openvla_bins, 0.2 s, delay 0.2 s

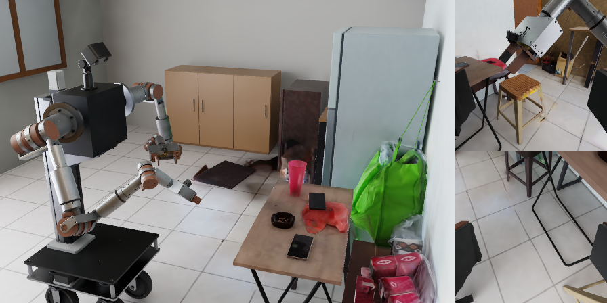R -148 190 1806, 54 46 70, 68 24 -69, 72. L -274 44 1985, 27 40 -88, -96 10 -25, 72. Base. Head 0 54. Camera 941, 0 -94 -34

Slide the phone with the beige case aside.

128 128 128 128 128 128 254 128 128 128 128 128 128 255 136 128 129 128 128
